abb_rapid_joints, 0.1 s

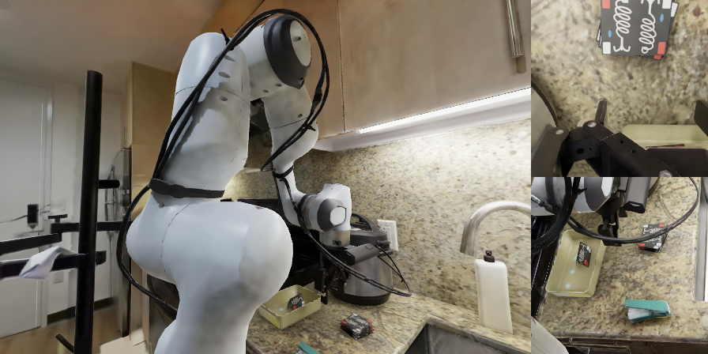R joints 19 8 -3 -144 13 152 -86, 451 138 69, 0 9 -100, -100 -2 0, 78. Camera -100 -287 404, 59 80 6, 81 -59 -4
MoveAbsJ [19.4,7.6,-3.4,-143.7,12.6,152.1,-85.6], vmax, fine, tool0;
g_MoveTo 78.3;

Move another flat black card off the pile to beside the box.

MoveAbsJ [17.7,8.4,-5.7,-144.5,8.4,153.8,-86.3], vmax, fine, tool0;
g_MoveTo 78.6;
